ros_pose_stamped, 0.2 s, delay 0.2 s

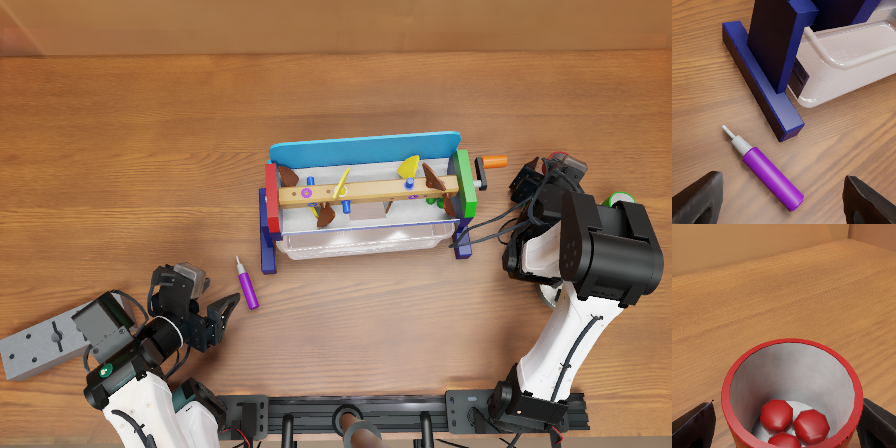R 439 -401 48, 83 -49 -28, -51 -86 0, 73. L 194 227 123, 66 -50 -56, -45 -86 24, 59. Camera 29 40 917, 33 -1 -94, -2 -100 1
right_pose: {position: {x: 0.4387, y: -0.4010, z: 0.0484}, orientation: {x: 0.771, y: -0.211, z: 0.580, w: 0.159}}
right_gripper: {position: 0.0729}
left_pose: {position: {x: 0.1944, y: 0.2273, z: 0.1226}, orientation: {x: 0.869, y: -0.159, z: 0.417, w: 0.213}}
left_gripper: {position: 0.0593}

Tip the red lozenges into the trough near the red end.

right_pose: {position: {x: 0.4378, y: -0.4007, z: 0.0516}, orientation: {x: 0.771, y: -0.211, z: 0.580, w: 0.159}}
right_gripper: {position: 0.0402}
left_pose: {position: {x: 0.1945, y: 0.2270, z: 0.1228}, orientation: {x: 0.869, y: -0.159, z: 0.417, w: 0.213}}
left_gripper: {position: 0.0598}
